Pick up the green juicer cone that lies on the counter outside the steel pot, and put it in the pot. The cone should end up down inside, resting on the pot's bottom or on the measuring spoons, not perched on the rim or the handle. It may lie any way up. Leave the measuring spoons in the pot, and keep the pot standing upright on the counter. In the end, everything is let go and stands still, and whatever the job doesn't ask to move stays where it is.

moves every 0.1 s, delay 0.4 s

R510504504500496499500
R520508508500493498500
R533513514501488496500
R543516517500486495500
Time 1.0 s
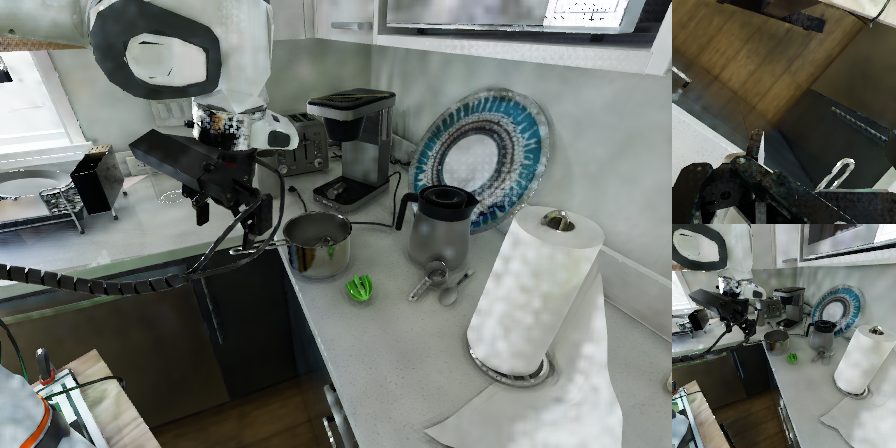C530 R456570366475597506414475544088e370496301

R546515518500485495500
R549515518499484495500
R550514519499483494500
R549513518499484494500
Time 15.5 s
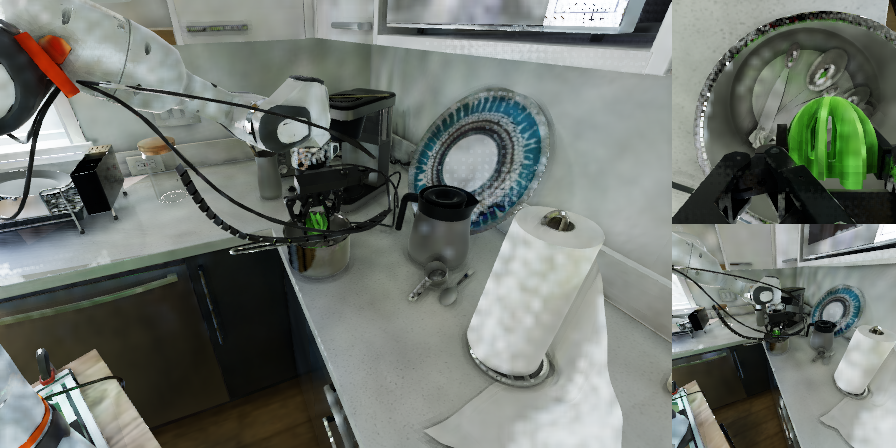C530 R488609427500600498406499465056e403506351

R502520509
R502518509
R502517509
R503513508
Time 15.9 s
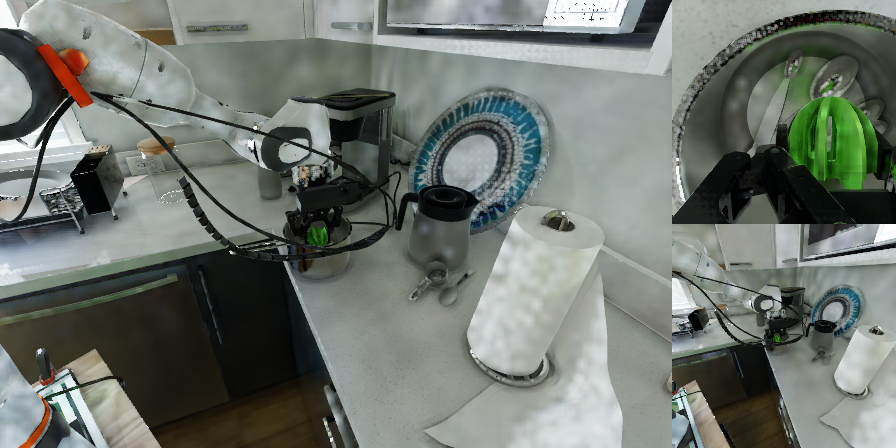C530 R488617427500600498406499465056e404508354

R503513508
R503513508
R502514508
R502512508
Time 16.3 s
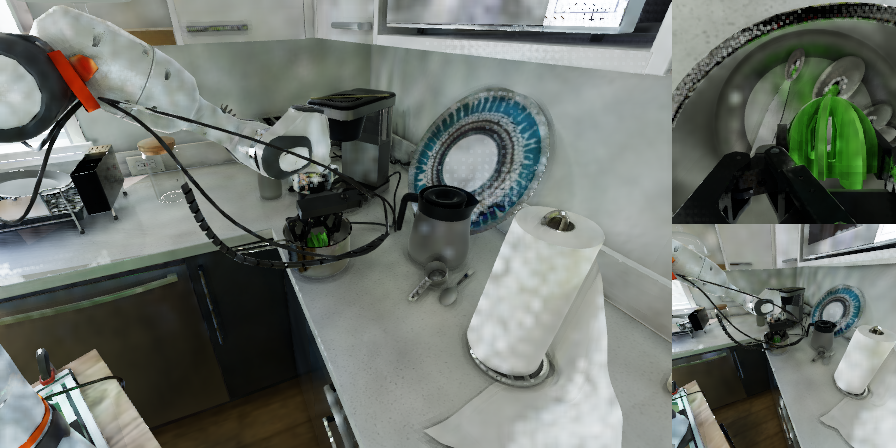C530 R488621427500600498406499465056e405509355

R502510508
R503507508
R503506508
R503505507
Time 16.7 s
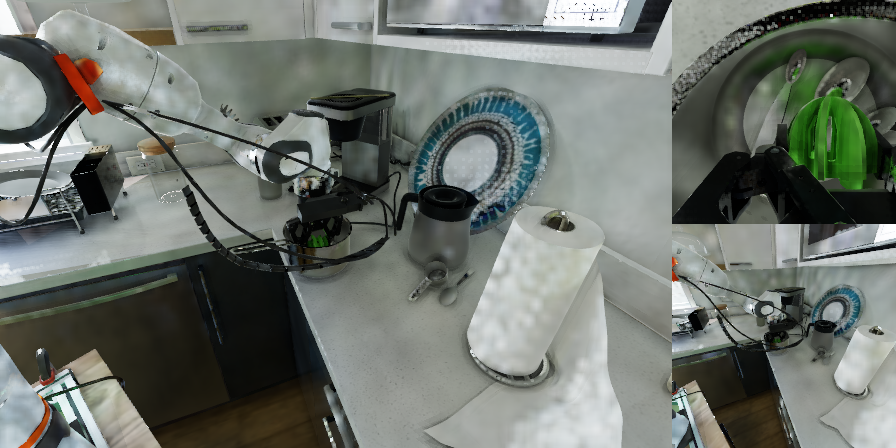C530 R488624427500600498406499465056e406509356

R503503505
R504501503
R504499502
R503498502
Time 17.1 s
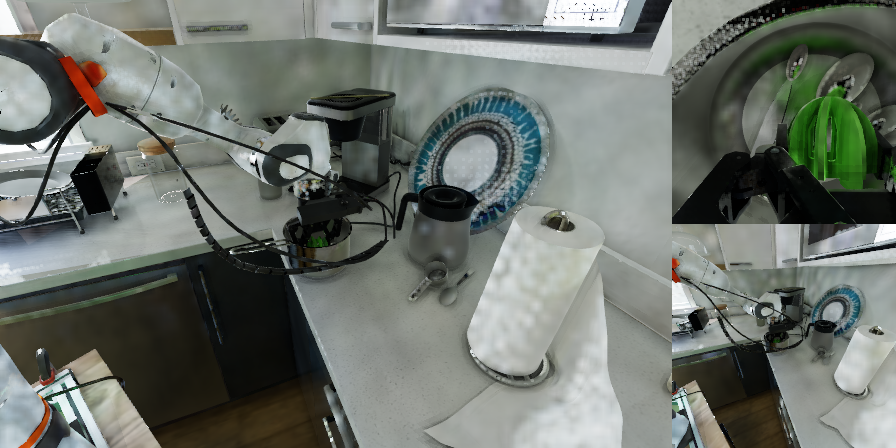C530 R488625428500600499406500465056e406510356

R501499502
hold
hold
hold
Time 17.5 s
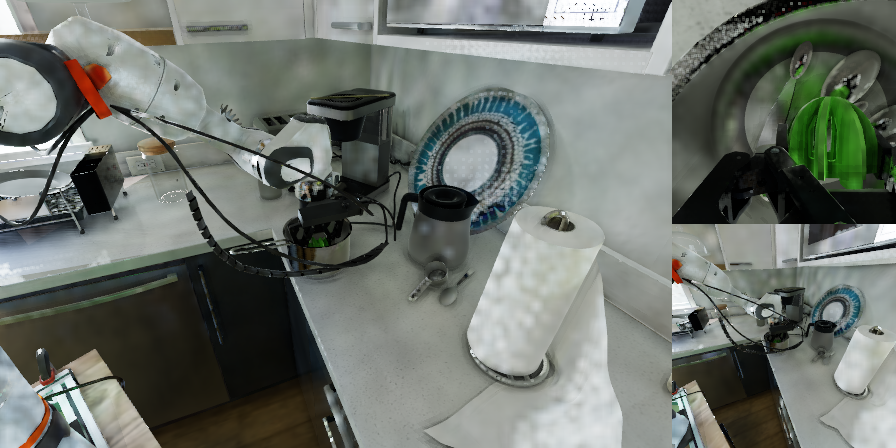C530 R488626428500600500406500465056e407510357

hold
hold
hold
hold
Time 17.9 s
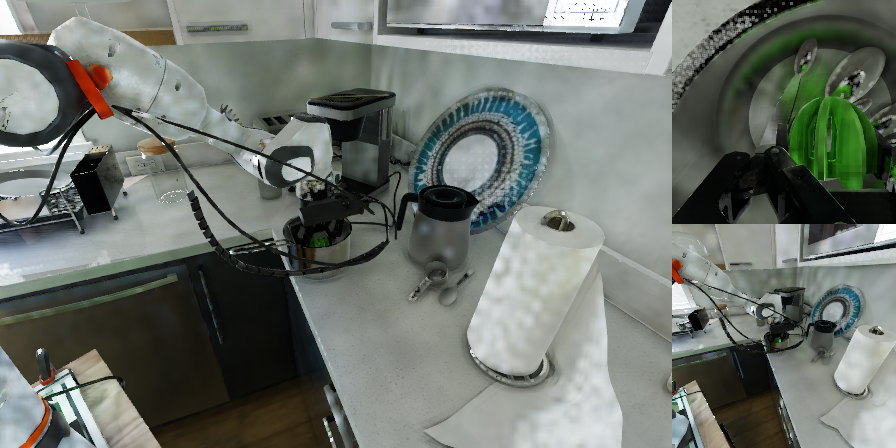C530 R489626429500600500406500465056e407511357

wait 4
R500499499499501500515
R500499499500501500515
R501499499500501499515
R501500499500501499509
hold
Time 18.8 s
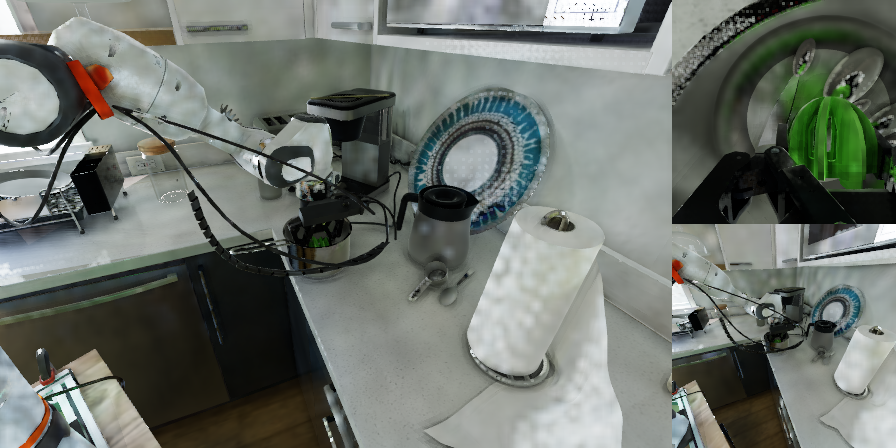C530 R489626429499600500406499465056e407511357

hold
hold
hold
hold
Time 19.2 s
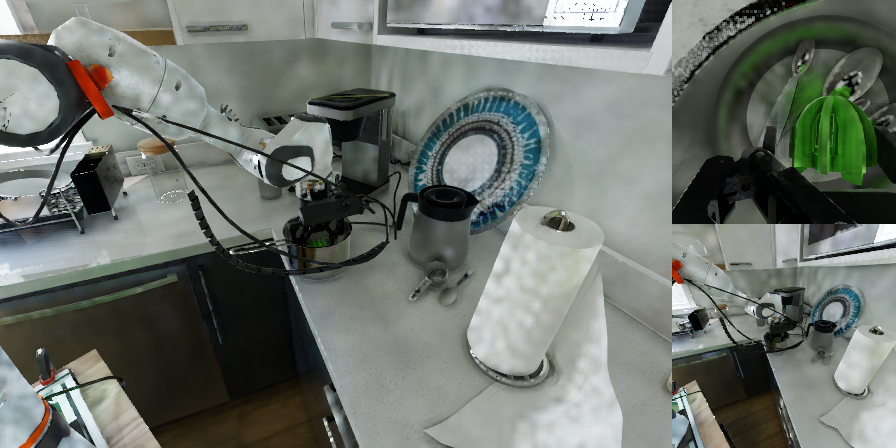C530 R489626429499600500406499465070e407511357

hold
hold
R500491500
R499483500
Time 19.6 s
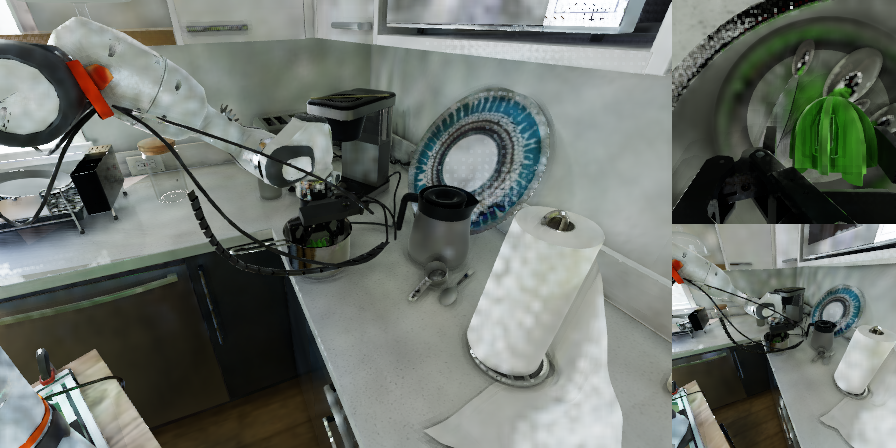C530 R489626429499600500406499466070e407510357

R499465500
R499449499
R498437497
R498432496
R498432495
R498435495497499500500
R498445495497499500500
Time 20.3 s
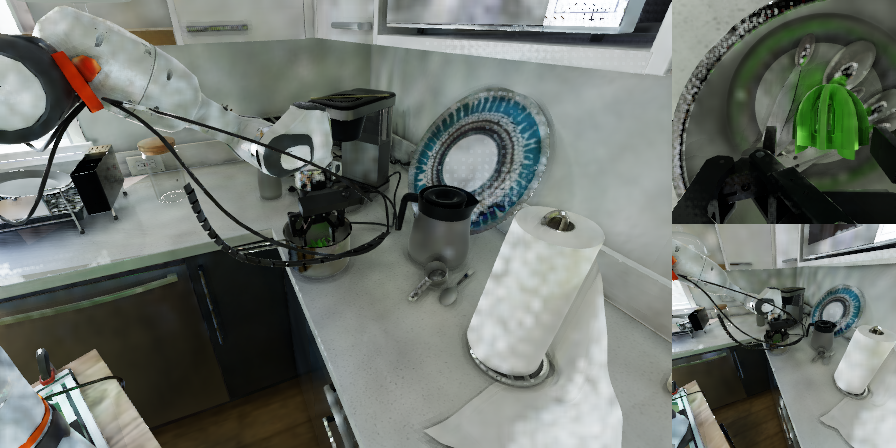C530 R489617430500600502406501467070e405508354

R499453496497499500500
R500471496497499500500
R500485496496500500500
R500495496496500500500
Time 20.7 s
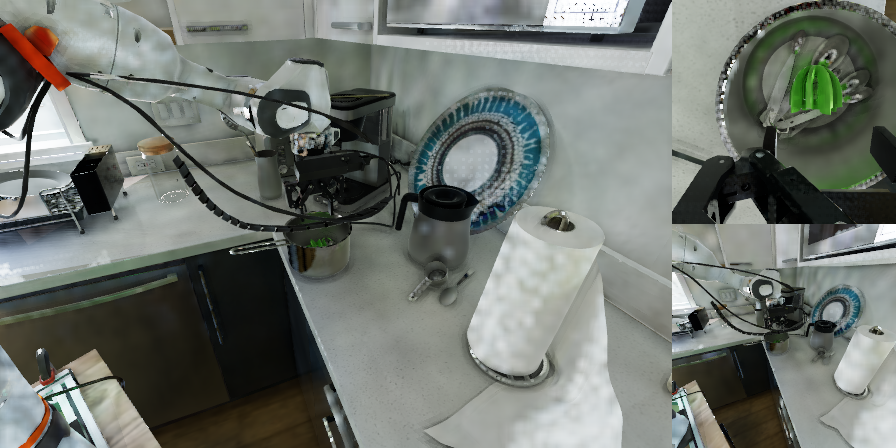C530 R489597430500600503406501466070e402505349

R500499496496500500500
R501500496497499500500
R501500497497499500500
R501499498
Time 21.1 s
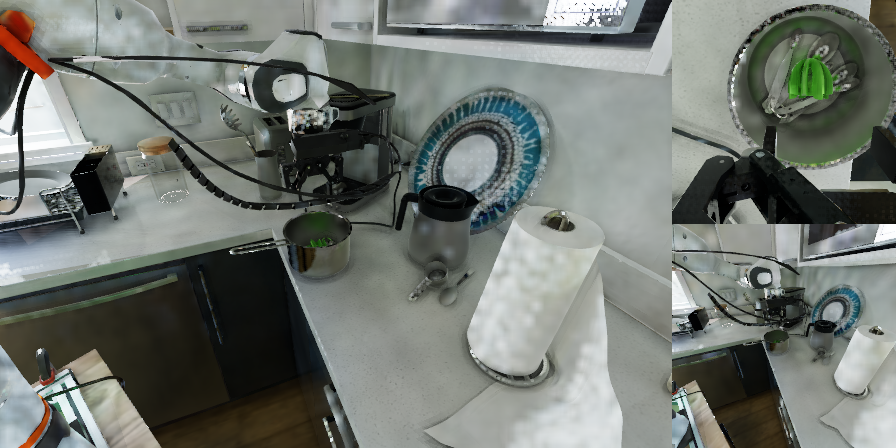C530 R489588430500600503406501466070e401503347

hold
hold
R502501501
R502501501
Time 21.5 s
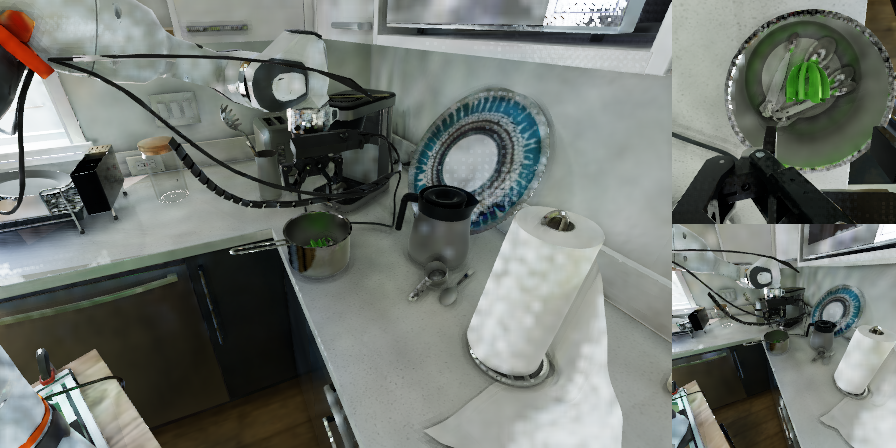C530 R488588429500600501406500466070e401503347

hold
hold
hold
hold
